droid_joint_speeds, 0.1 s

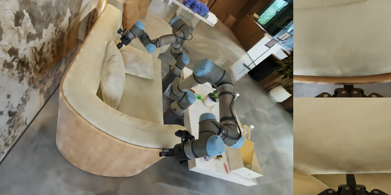R joints -51 -129 -73 -33 95 43, 739 155 585, 41 40 -82, 4 -91 -42, 0. L joints -7 -113 -75 -88 74 163, 280 905 645, 25 -15 -96, -96 -20 -22, 0. Camera 666 1246 1328, -25 -69 -68, -89 -10 44

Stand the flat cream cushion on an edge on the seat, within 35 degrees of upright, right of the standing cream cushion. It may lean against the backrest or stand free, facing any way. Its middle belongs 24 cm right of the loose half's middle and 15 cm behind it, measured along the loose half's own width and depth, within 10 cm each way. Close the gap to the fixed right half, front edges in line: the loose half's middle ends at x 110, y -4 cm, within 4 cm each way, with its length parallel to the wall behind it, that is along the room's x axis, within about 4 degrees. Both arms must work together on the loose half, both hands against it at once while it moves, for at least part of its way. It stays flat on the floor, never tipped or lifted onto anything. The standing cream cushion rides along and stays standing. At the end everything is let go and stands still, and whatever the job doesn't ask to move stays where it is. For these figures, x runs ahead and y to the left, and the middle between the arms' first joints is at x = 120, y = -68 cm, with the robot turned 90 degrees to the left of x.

[-0.01, -0.01, 0.02, 0.00, 0.01, -0.01, 1.00, -0.01, 0.01, -0.01, 0.00, 0.00, -0.01, 1.00]
